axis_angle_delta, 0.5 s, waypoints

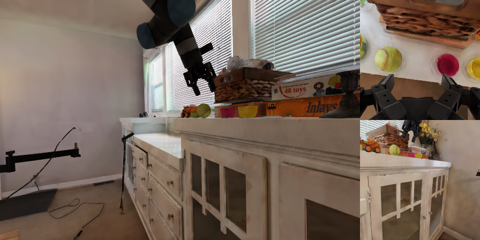R 750 4 104, 41 -9 -91, -12 -99 5, 80. Camera 233 -449 14, 65 76 -3, 76 -65 -3

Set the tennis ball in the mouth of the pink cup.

position: 1.6 6.8 0.0; rotation: 0.98 -0.21 0.03 1.8; gripper: 8.0
